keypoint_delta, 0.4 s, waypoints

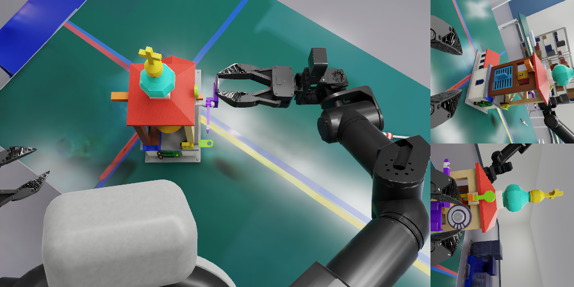R 12 867 403, -100 -4 2, 2 10 100, 41. L -400 923 236, 76 31 57, 52 23 -82, 54. Camera 1114, 0 96 29, 100 0 0

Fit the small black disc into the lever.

R500510498501503541499496459 L500500500498499504502501497
